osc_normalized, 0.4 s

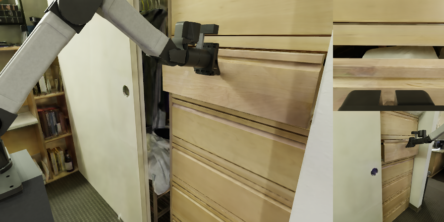R 658 -63 129, 99 1 -17, 1 -100 0, 0. Camera 15 -509 274, 63 70 -35, 74 -67 -2

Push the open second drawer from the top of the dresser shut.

[0.178, -0.004, -0.003, -0.002, 0.005, -0.001, 1.00]
